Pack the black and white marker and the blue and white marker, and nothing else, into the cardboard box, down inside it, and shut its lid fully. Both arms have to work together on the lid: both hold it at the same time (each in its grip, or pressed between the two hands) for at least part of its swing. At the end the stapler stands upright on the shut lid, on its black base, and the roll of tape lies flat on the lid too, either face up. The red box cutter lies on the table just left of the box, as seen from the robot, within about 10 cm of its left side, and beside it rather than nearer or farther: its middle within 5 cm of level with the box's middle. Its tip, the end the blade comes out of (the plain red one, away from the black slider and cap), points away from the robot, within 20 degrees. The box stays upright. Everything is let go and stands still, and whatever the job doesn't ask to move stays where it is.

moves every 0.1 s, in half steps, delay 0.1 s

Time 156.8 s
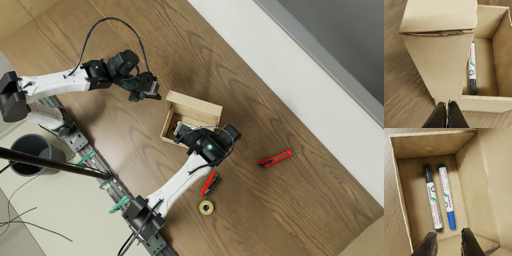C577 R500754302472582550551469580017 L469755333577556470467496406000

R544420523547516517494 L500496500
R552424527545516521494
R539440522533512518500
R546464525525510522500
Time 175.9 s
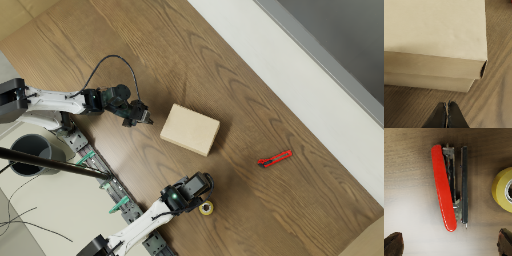C577 R491784253513598514551506414063 L459778315577556469465497406000

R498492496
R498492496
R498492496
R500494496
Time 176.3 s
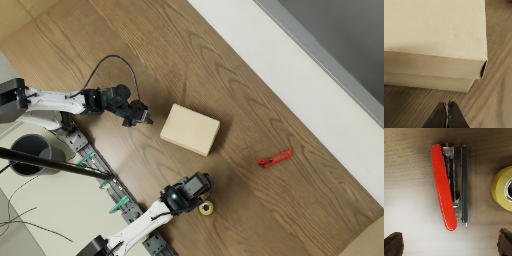C577 R491783253513598514550505414063 L459778315577556469465497406000

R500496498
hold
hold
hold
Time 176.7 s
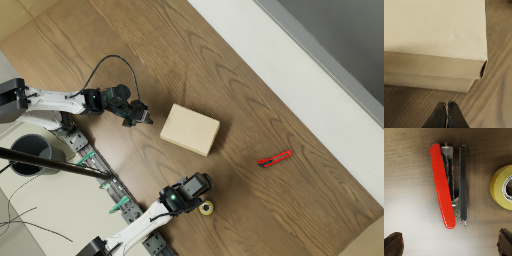C577 R490783253514598514550505414063 L459778315577556469465497406000

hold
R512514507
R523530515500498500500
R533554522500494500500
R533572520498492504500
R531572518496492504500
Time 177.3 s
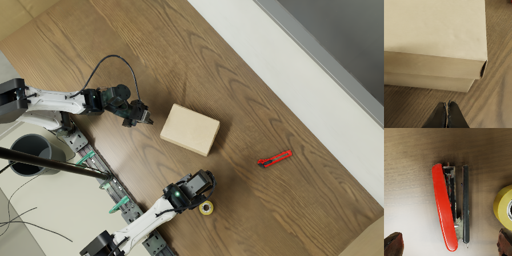C577 R496789257516597516552505415063 L459778315577556469465497406000

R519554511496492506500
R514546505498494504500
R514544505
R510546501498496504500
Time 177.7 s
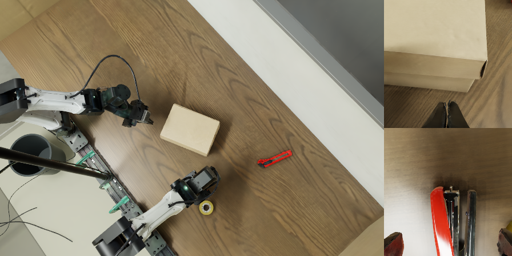C577 R499795259516598515554504416063 L459778315577556469465497406000

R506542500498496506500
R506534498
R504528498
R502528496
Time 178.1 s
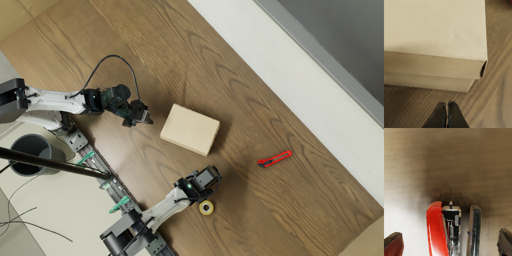C577 R501801260515598515555504417063 L459778315577556469465497406000

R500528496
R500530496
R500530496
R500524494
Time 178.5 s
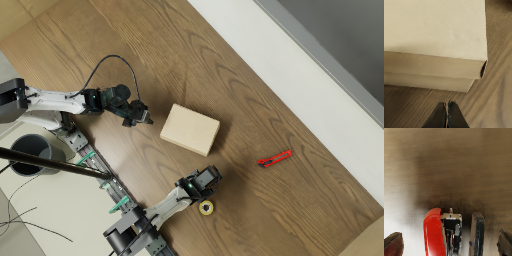C577 R502803261515598515555504417063 L459778315577556469465497406000

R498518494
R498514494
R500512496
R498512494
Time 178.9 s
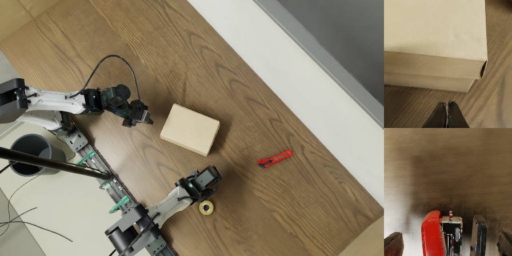C577 R502804260515598514555504417063 L459778315577556469465497406000

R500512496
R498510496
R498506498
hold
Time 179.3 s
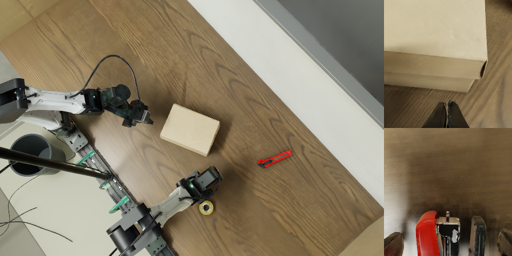C577 R501805260514598514555504417063 L459778315577556469465497406000

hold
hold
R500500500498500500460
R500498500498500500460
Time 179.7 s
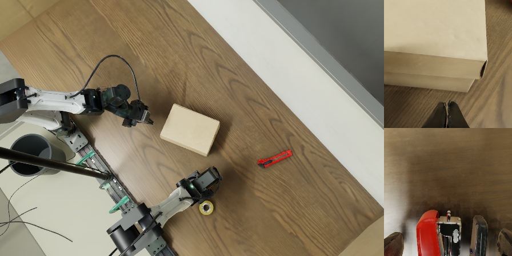C577 R501806260513598515556505417042 L459778315577556469465497406000

R502498500500502500480
R502498500500502500493
R502498500500500500493
R502498500500500500493
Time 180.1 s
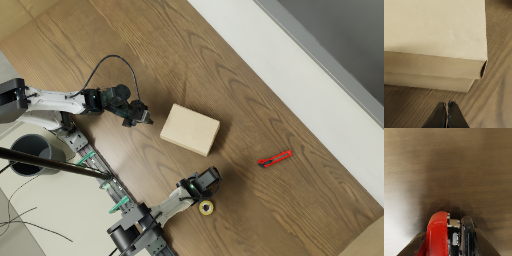C577 R501806260513598515556505417029 L459778315577556469465497406000

R502498502
R502498502
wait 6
R502496502
R502496502
R502498502
R502498502
R502498502
R502498502
hold
R502498502
hold
hold
hold
hold
R502480502500500498505 L504496496496496502514
R502460502 L506492494490492507506
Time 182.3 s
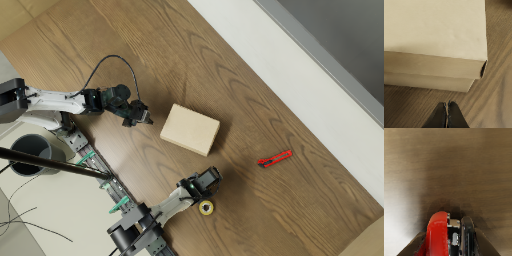C577 R501806259512598514556505417029 L459778316577556469465497406005

R499436518508500503500 L509484487483488509500
R502416538516498505500 L519470487478484507500
R499418548520498507500 L529456484478484503505
R492422557525496510500 L531452482476482504508
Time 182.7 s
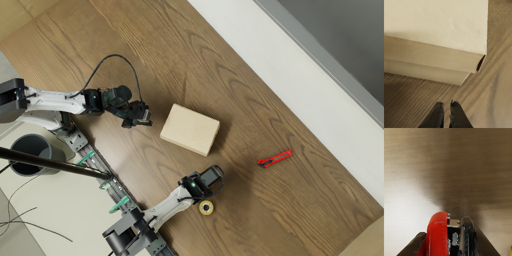C577 R500797261507599515556508417029 L459779315574560469472487405003

R484424561529496516500 L529454482474482506507
R480422567531496518500 L529456482472480508500
R479420574533494520500 L529454480472480508505
R473422578533494522500 L529454480472480508505
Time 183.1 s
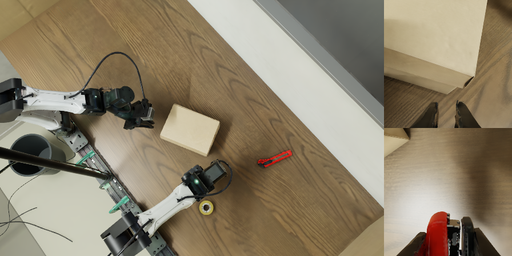C577 R499786268498597525555522419029 L461775313573560469481474405011

R471428578531492522500 L529458480472480508500
R465438582530492526500 L529458480473480510506
R461446585530492528500 L527460478471478510506
R459452583528494528500 L527464480473480510500
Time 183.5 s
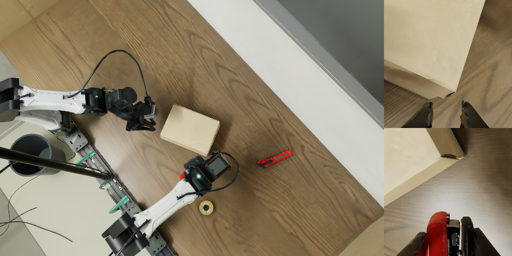C577 R496773280487591540554540426029 L464769310573560468493459409020

R457456585528494528500 L527466478471478512505
R456460589528494530500 L529466478469478514505
R455468585526494528500 L527470478471480512500
R461472575524494527500 L529468476467478514505
